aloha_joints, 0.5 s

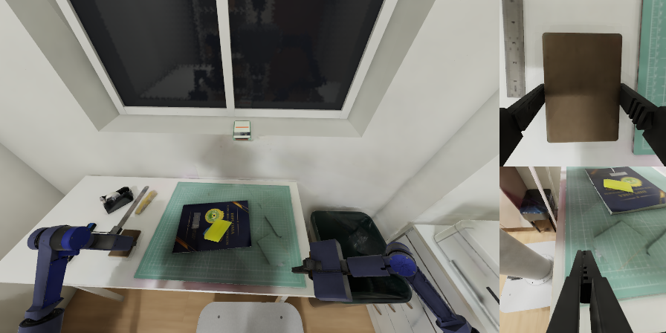R joints -90 58 79 -130 69 75 -52, 301 -152 78, 12 76 -64, 99 -14 1, 0. L joints 67 91 -91 -113 0 105 3, 399 493 39, 34 -1 -94, -5 -100 0, 71. Base. Camera 131 0 713, 72 1 -69, 1 -100 0
[1.161, 1.581, -1.586, -1.976, -0.006, 1.841, 0.057, 0.87, -1.576, 1.009, 1.384, -2.263, 1.202, 1.313, -0.908, 0.00, 0.000, 0.000, 0.000]

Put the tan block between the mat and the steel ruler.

[1.189, 1.582, -1.593, -1.947, -0.002, 1.783, 0.064, 0.37, -1.576, 1.009, 1.384, -2.263, 1.202, 1.313, -0.908, 0.00, 0.000, 0.000, 0.000]
